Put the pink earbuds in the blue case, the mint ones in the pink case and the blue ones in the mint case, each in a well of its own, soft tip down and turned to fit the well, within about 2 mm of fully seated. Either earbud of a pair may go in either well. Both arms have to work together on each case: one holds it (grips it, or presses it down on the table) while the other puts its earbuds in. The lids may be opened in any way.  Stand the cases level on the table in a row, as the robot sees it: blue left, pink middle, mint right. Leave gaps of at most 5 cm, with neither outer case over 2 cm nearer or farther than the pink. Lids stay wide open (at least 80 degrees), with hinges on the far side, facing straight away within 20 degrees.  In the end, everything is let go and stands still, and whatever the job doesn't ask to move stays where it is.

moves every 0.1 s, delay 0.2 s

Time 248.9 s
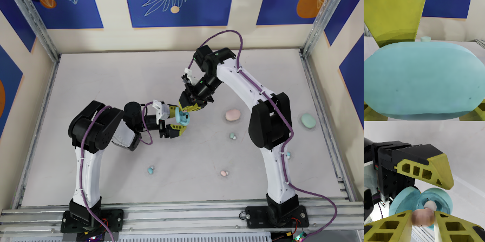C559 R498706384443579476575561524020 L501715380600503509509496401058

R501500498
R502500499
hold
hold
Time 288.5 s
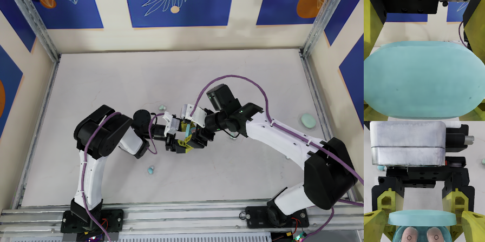C559 R501703361430570513517498599070 L510712360598500483483498402057

hold
R501501500500500500495
R501501500500500500495
R501501500500500500492
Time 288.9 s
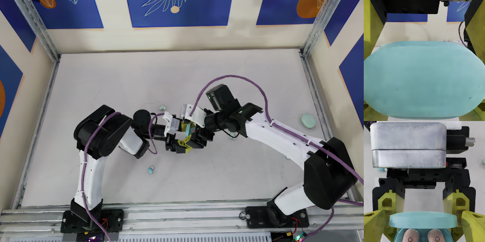C559 R501703361430570513517498599069 L510712360598500483483498402057

R500500501500500500492
R500499501500500500492
R500499500500500500492
R500499500500500500495
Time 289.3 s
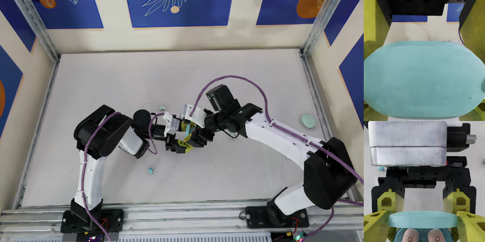C559 R501703361430570513517498598060 L510712360598500483483498402057

R500499500500500500495
R500499500500500500506
hold
hold
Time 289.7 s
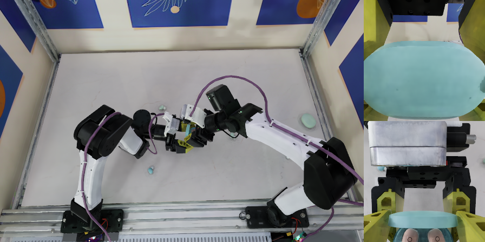C559 R501703361430570513517498598060 L510712360598500483483498402057

hold
L500500500500500500516
L500500500500500500516
L500500500500500500512
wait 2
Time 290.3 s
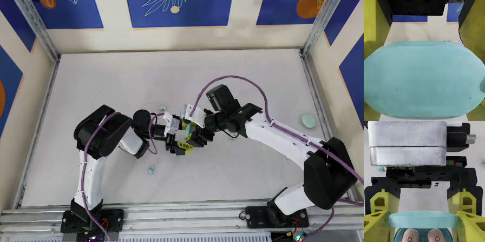C559 R501703361430570513517498598060 L510712360598500483483498402072

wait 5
R513498498
R527496496
R535495499498505498500
R539493501497509497500
R530493505495513496500
R523496510494518494500
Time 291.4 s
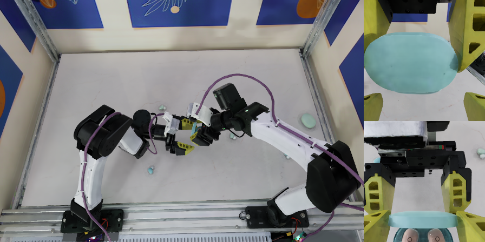C559 R509702363432572517523500597060 L510712360598500483483498402073

R520494516494523493500
R518489523495526494500
R518487527496528495500
R518490527496530495500
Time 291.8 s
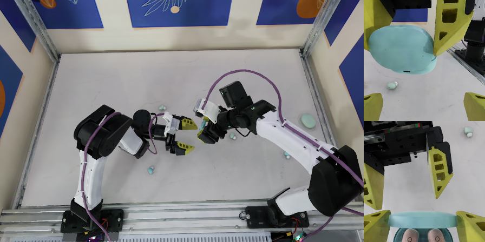C559 R514702366441577523540503592060 L510712360598500483483498402073

R518495530496531494500
R517497532496531494500
R514499539497531495500
R511500543498532496500
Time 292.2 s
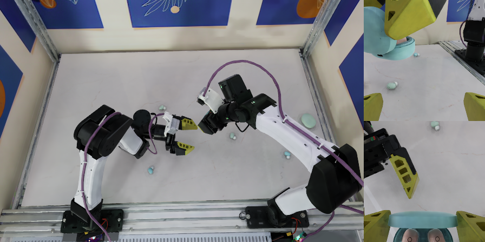C559 R518700375453581535564504577060 L510712360598500483483498402073

R507504546500530497500
R503506547501528497500
R500506544503524498500
R497506546505523499500
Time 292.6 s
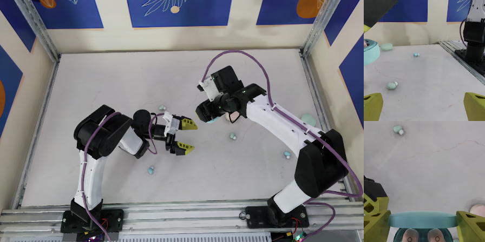C559 R519703387467585542582503557060 L510712360598500483483498402073

R494505546507522500500
R492505547508521501500
R492507548509521501500
R492509548509522501500
